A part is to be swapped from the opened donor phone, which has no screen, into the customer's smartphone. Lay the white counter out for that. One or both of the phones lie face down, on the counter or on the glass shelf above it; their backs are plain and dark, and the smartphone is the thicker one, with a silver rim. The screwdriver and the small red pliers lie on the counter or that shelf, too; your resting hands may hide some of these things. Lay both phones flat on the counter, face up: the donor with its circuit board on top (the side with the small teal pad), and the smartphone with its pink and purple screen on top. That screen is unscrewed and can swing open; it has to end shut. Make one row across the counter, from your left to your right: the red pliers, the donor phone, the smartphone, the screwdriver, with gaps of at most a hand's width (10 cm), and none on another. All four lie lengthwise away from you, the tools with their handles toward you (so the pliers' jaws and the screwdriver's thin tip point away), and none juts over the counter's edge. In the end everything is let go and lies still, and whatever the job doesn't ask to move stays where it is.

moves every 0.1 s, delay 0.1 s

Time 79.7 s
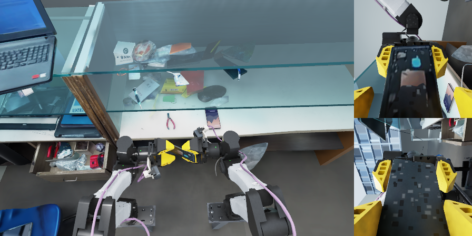C557 R499691333400500496500600499071 L492692333600500501500600496093

L505500506502498500500
L504499503502498500500
L504499503502498500500
L504499503
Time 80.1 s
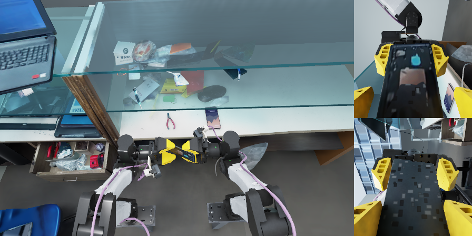C557 R499691333400500496500600499071 L492692334600501501500600497093

L504500502
L503500502
L501500502
hold
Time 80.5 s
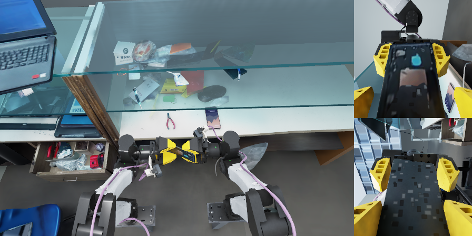C557 R499691333400500496500600499071 L493692334600501503499600497093

hold
hold
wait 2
L500500499500500500495
L500500499500500500495
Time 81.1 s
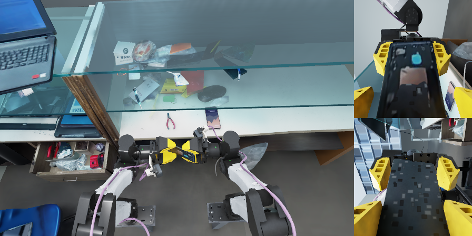C557 R499691333400500496500600499071 L493692334600501503499600498091

L500500499500500500491
L500500499500500500491
L500500499500500500491
L500500499500500500491
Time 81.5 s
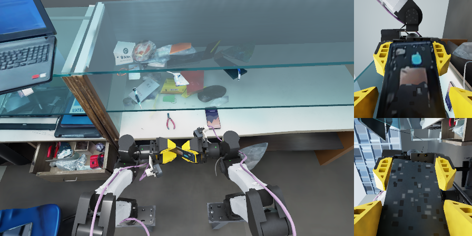C557 R499691333400500496500600499071 L493692334600501503499600498080

L500500499500500500491
L500500499500500500491
L500501499499500500491
L500502499499501500492
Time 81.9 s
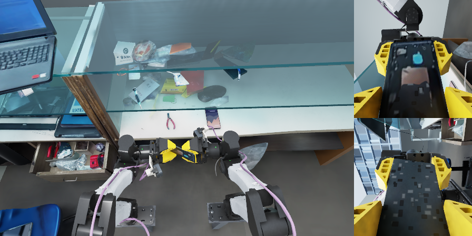C557 R499691333400500496500600498071 L493691335600500504500600499070

L500502499499501500495
L500502499499501500495
L500502499499501500506
hold
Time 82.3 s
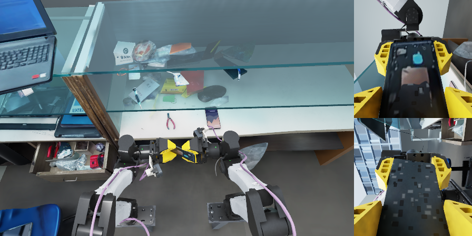C557 R499691333400500496500600498071 L493691335600500504500600499070

hold
hold
hold
hold
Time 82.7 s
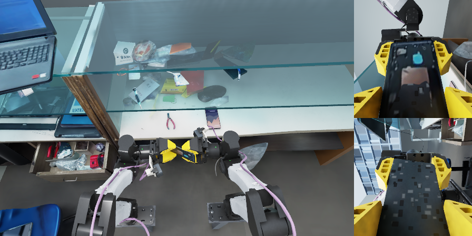C557 R499691333400500496500600498071 L493691335600500504500600499070

hold
hold
hold
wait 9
R500500500500501501522
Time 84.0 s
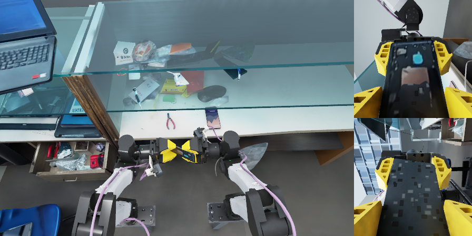C557 R499691333400500496500600498071 L493691335600500504500600499070

R500500500500501500522
R500502499499500500514
R500505500496501500500 L500497499
R500505500496501500500 L500496500
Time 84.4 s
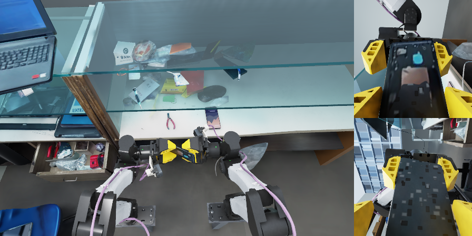C557 R499689333400500496499600502092 L493693335600501504500600497070

R500506500496501499500 L500497500
R500506500 L500497500
R500506500 L500497500
R500505500 L500497500
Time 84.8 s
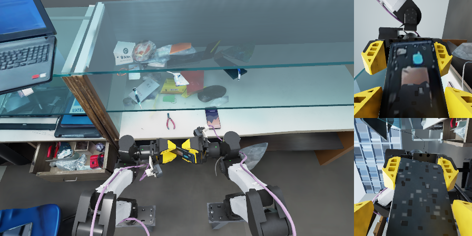C557 R499690333400500496500600501092 L493693335600501504499600496070

R500505500 L500496500
R500504500 L500496500
R500504499 L500496500
R500504499 L500495500503500499500
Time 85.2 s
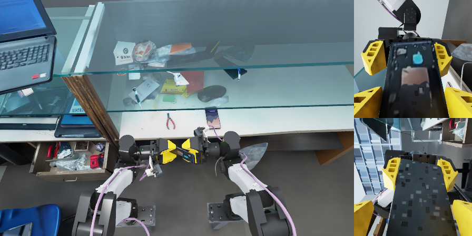C557 R499690333400500498500600500092 L493693334600501504499600495070

R500503498 L500496500
R500502498 L500496500
R500502498 L500497500
R500501499 L500498500
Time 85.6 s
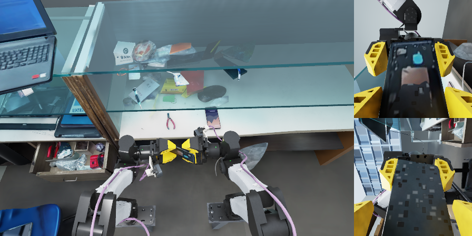C557 R499690333400500498500600499092 L493692334600500504500600497070

hold
hold
hold
hold
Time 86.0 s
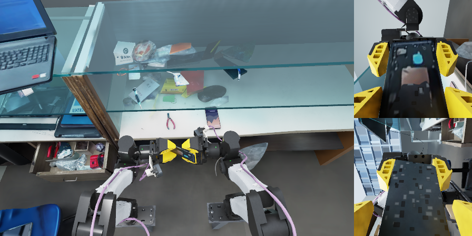C557 R499691333400500498500600499092 L493691334600500503500600499070

L500502500
L500502500
L500503500
L500502500
L500502501
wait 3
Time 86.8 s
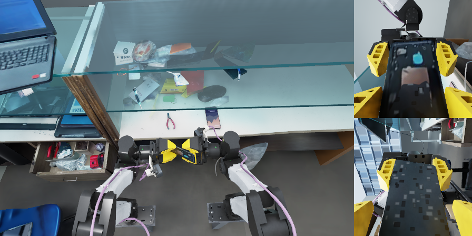C557 R499691333400500498500600499092 L493692334600500503500600498070

hold
L499500503497498501500
L498499507495496501500
L495498515490491501500
L492495523488486501500
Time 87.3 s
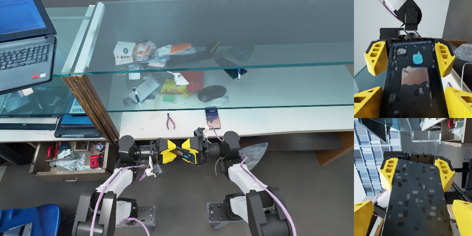C557 R499691333400500498500600499092 L493693334600501504499600493070

L490492530485481501500
L487491536483477501500
L485491538482475501500
L484493538481475501500
